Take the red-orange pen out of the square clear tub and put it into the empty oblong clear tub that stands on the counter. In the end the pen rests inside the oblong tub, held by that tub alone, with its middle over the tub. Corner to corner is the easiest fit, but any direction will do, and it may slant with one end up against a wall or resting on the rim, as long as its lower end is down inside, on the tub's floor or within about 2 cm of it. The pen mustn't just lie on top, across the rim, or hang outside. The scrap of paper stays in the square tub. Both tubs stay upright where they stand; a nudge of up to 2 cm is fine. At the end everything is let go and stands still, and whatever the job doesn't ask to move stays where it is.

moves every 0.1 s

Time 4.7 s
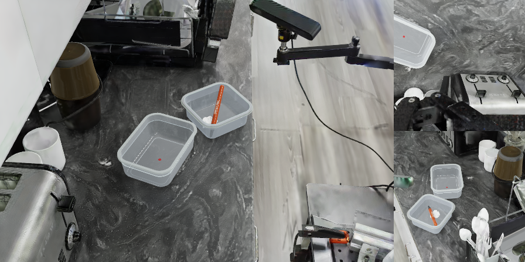C542 R504601404480596478511480403088e629542372

R500505507501496499460
R500511513502492497460
R500524531504485495460
R499536546505480492471
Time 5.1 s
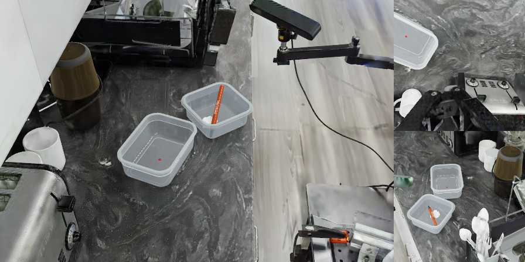C542 R505605408483596478519482404053e626542373

R497545560507475490486
R495549569508473488500
R493551573509469487500
R492551573509467486500
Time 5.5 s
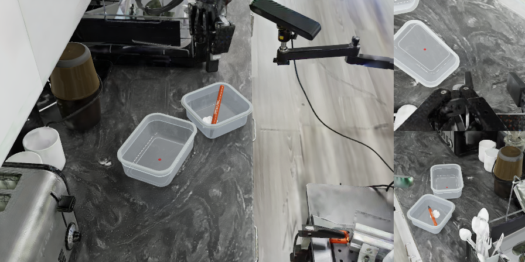C542 R506621427496598482544485411044e610541377

R492552573510465485500
R493552573511464485500
R495554572511464485500
R496555572511465486500
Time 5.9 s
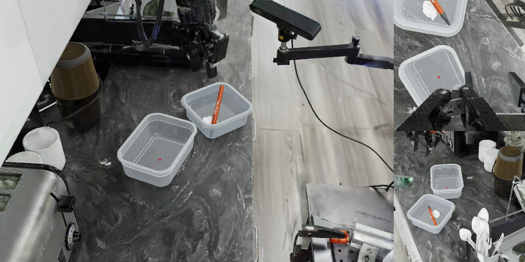C542 R506638446514599493571485431044e589544380

R500558570510466487500
R502561568509467488500
R506561560508470489500
R508560552508473490500
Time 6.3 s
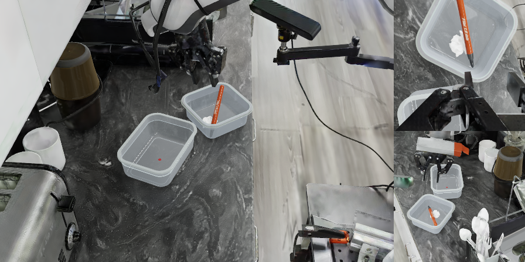C542 R508658465524597508588481455044e574550383

R508548537506478491500
R507537524505481493500
R504520512503487496500
R501506505502492498500
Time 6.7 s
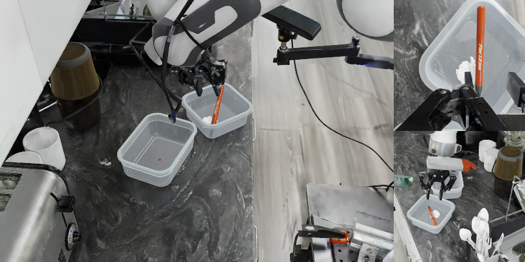C542 R510671472530594517592476470044e566555385

R500498502501496500500
R500495502
R500495502
R501495502
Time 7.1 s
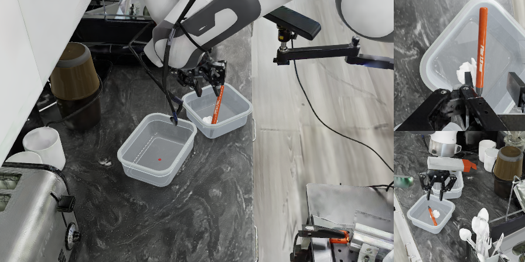C542 R510671472530594518593476471044e566555385

R501495501
R501496499
R501496498
R501497498
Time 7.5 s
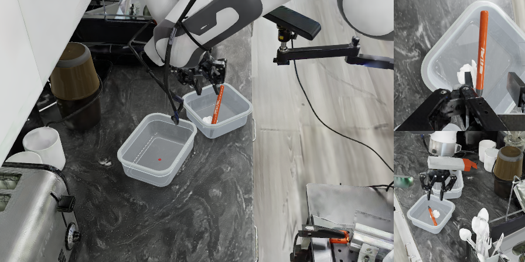C542 R509670473529594519593476472044e566555385

R501498497
R502500497
R502501497
R502501498
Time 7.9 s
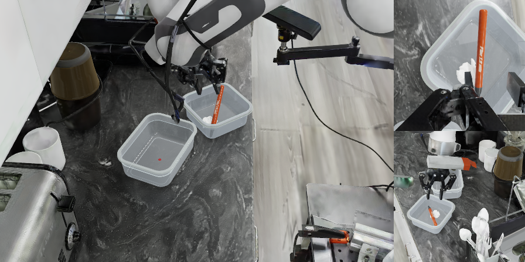C542 R510670473529594518593477472044e567554385

R501501500
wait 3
R502508502500498500500
R504517504500496500500
R509531507500494500500
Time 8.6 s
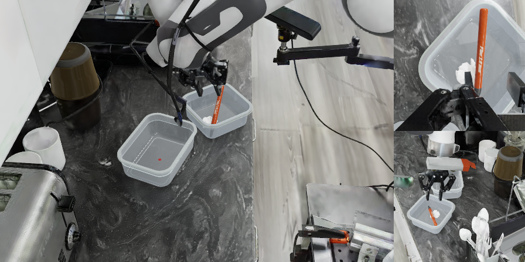C542 R510672473528594519594477474044e567554385

R513543509500494499500
R513544511500495499500
R510542512501497498500
R506534512
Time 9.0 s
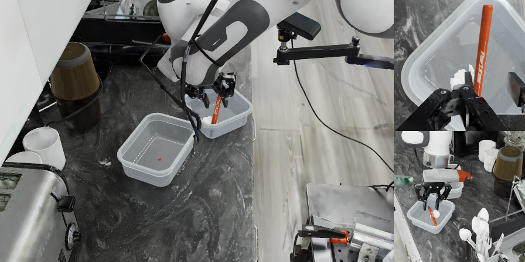C542 R515682474527594519595478479044e566556387

R503528511
R500519510
R499513508
R498509508
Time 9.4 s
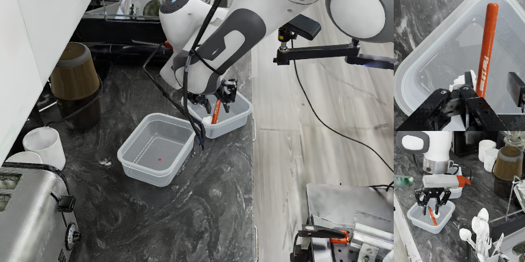C542 R516686474527594520595477479044e564557388

R498507507
R498507507
R498507507
R498507507
R497506507
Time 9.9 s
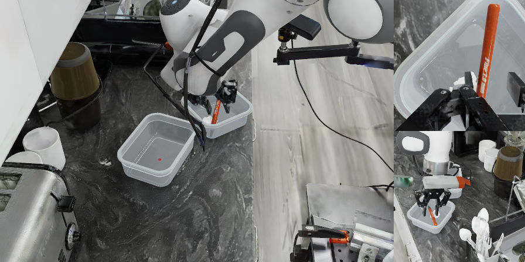C542 R516687475528594520595477479044e563558388

R497504506
R496501504
R497499502
R498498500
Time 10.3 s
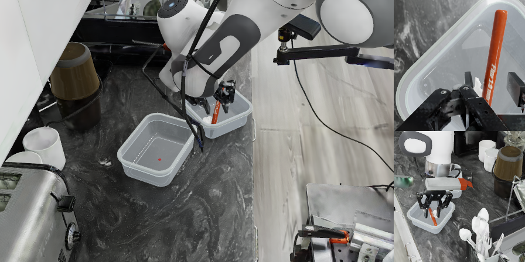C542 R515688477528593522595476479044e561560389

R500498498
R501499497
R501499497
R501499497
R502499497
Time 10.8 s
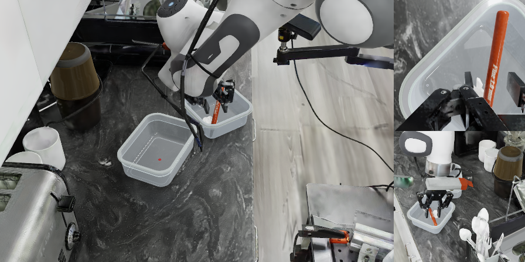C542 R515688477528594521595477479044e561560389

R502499497
R502499498
R501499498
R501499498
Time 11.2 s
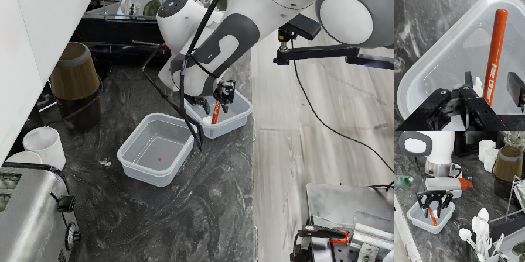C542 R515688476528594521595476479044e561560389

R501498499
R500498499499500500460
R500498499499500501460
R500498499500500501460
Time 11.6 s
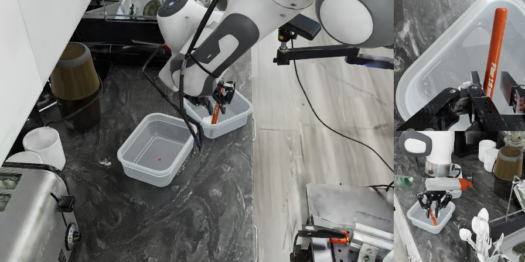C542 R515688476528594520595476479022e561560389

R500498500500500501471
R500498500500500500485
R500498500500500500488
R500498499500500500488
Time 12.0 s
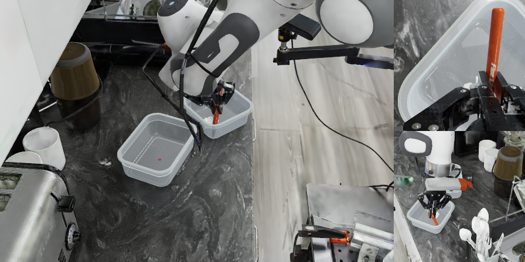C542 R515688476528594520595476479012e561560389

R500499499500500500488
hold
hold
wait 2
R499492499
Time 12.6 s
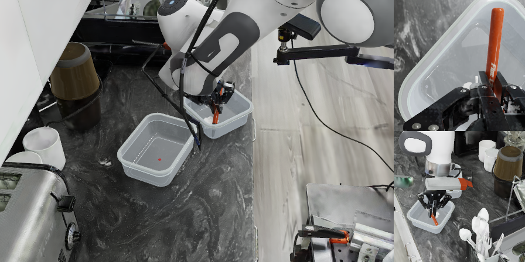C542 R515687476528594520595476479012e562559389

R498483498
R494461496
R490441495
R481427487499496503490
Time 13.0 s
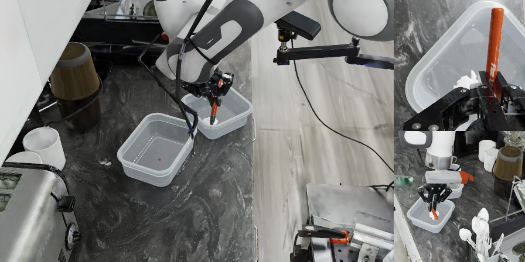C542 R513678475527594518595477478012e566556387

R474420480498494505490
R462437464496490509490
R453458450494487511490
R445487439491485514490
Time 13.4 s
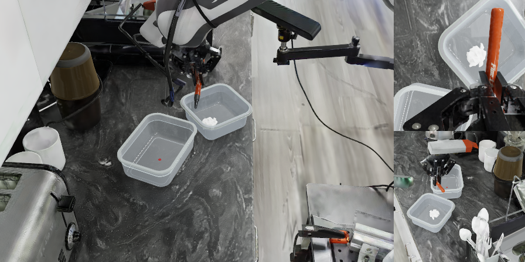C542 R504658467518597516598484487012e575549383

R442509433489484515490
R445526437488485516490
R449535444489485516490
R462533459491488514490
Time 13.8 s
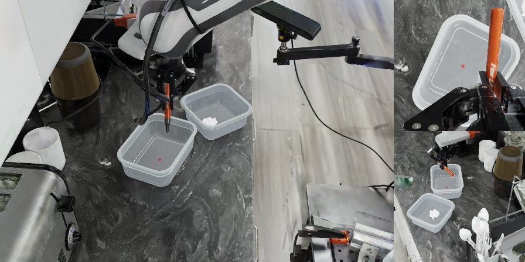C542 R486660446500600504600499505012e577548381

R473529474494490512490
R484522490497495508490
R492517501499498504490
R495514505
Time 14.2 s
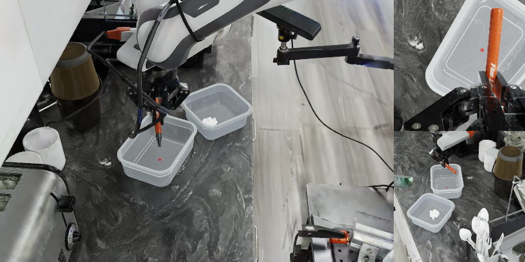C542 R480664438491600498599509513012e576548380

R495513505
R495512505
R495512504
R496512504
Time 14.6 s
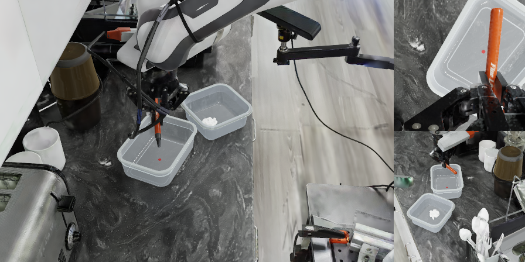C542 R480665439490599498599510513012e575549381

R497510503
R498506502
R498501501
R499497501
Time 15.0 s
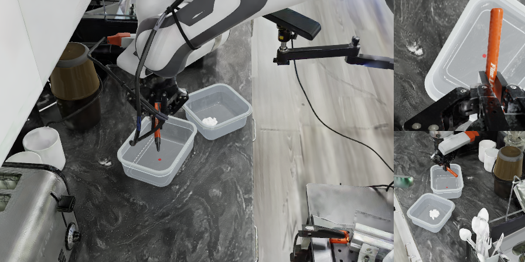C542 R479668439490600498599510513012e574550381

R499496500
R499496500
R499496500
R499496500
R500497500
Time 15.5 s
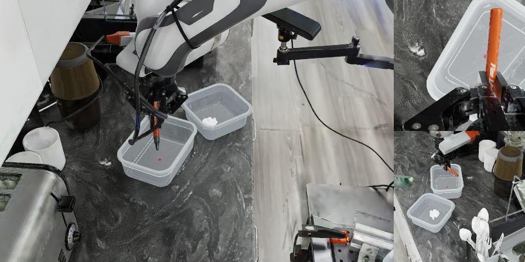C542 R479668440490599498599510513012e574550381

R501498499
R502499499
R502499498
R502499498
R502506498
R502513498
R502531499
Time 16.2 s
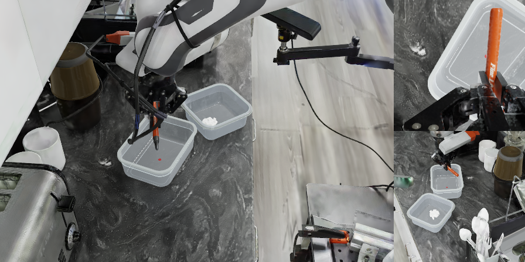C542 R478668439490599498599511513012e573550381

R503548499
R501556501
R500559503
R499550504
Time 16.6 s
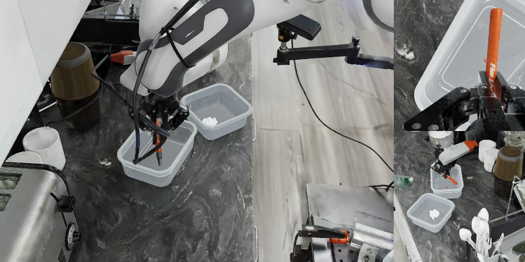C542 R479681439490599497599510513012e568553383

R499541504
R499530504
R499522503
R498514503
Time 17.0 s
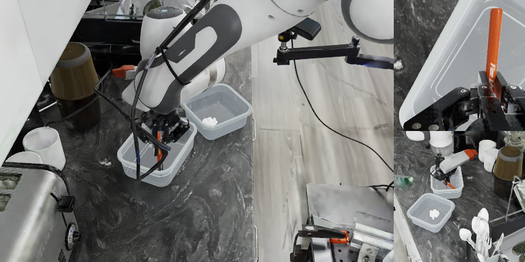C542 R479688439491600497599509513012e564556384

R498510503
R498508503
R498507503
R498507503
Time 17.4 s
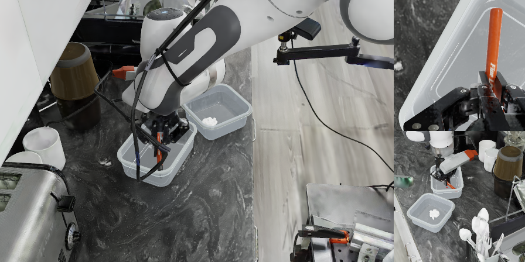C542 R479689439490599497599510513012e563557384

R499507502
R500506501
R500504501
hold
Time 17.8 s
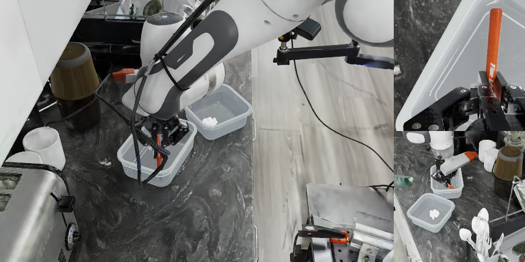C542 R479691439490600498599510513012e562558385

hold
R500498500
R500498500
R500498500
R500498500
R500498500
R500498499
R500498499
R500498499
R500498499500500500520
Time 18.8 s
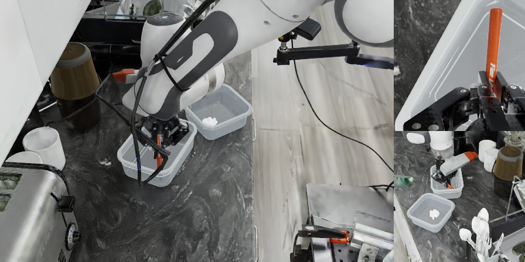C542 R479691440490600498599510513012e562558385

R500497499500500500520
R501489500500500500520
R502481500500500500512
R505459500
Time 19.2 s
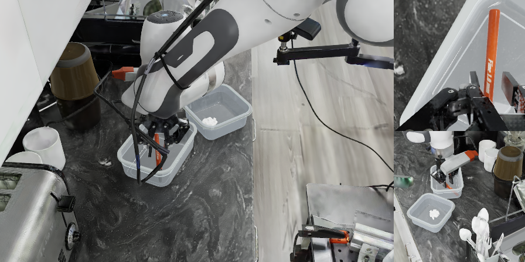C542 R478689440489599498599511513032e564557384

R509440499
R513425499
R516418499
R516432498
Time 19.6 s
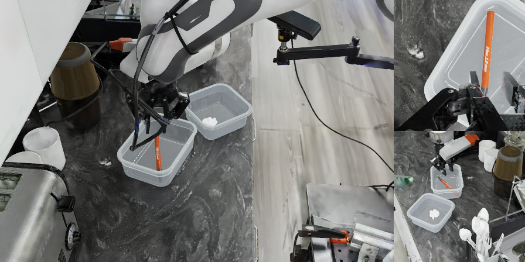C542 R478672440487599497598513514032e572551383

R515449498501501497500
R513474498502502496500
R510492500502502496500
R509503500502502495500
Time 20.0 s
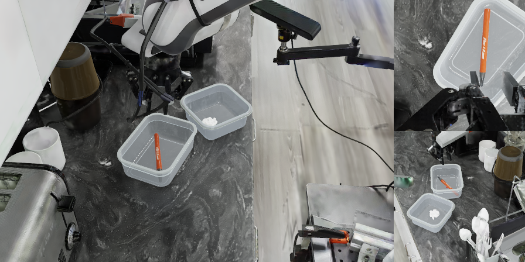C542 R480658440486599496598515514032e580547381

R509506500502502495500
R509506501502502495500
R509506501502502495500
R507505501502501496500
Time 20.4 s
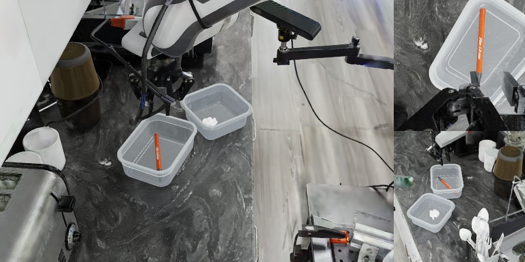C542 R481659440488599498598512513032e580547380

R504504500
R502502501
hold
hold
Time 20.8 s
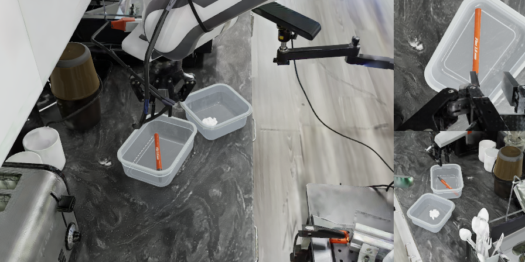C542 R482660440490599498599510513032e580547380

hold
hold
hold
hold
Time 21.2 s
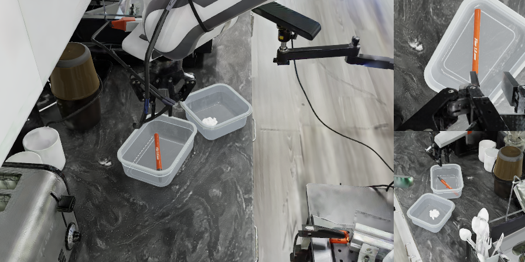C542 R482660440490599499599510513032e580547380

hold
hold
hold
hold
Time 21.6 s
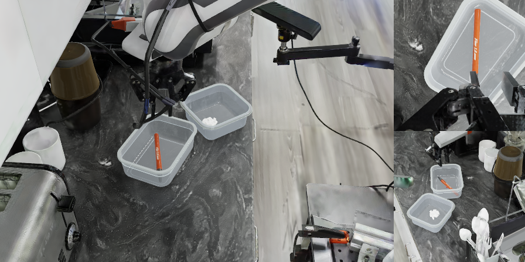C542 R482660440490599499599510513032e580547380

hold
hold
hold
hold
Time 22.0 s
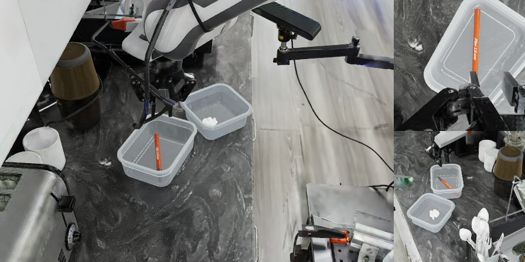C542 R482660440490599499599510513032e580547380

done
